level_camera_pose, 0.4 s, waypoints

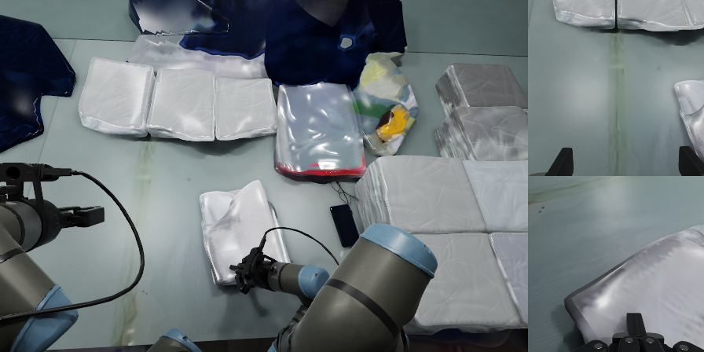R -2 1000 192, -66 71 25, 36 1 93, 0. L -317 616 222, -2 88 48, 100 -1 5, 87. Camera 1051, 8 89 46, 100 -9 0
R500750298434571525536501593000 L421654305498588548600499505087

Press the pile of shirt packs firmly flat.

R500751298434571525536500593000
